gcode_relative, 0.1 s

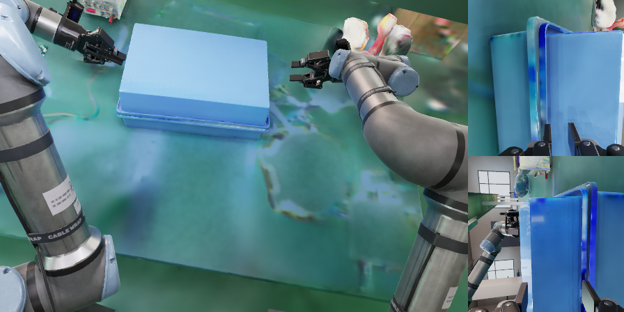R 723 -205 152, -11 97 -22, 2 -22 -98, 56. L 668 301 114, 9 -88 -46, 5 -46 89, 20. Camera 0 -14 884, 48 -7 -87, 14 -98 15

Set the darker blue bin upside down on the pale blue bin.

T1 G91 G1 X0.0 Y0.0 Z0.0 A0.0 B0.0 C0.0 S87.6
T2 G91 G1 X-0.6 Y7.5 Z8.6 A0.6 B0.1 C0.0 S52.1
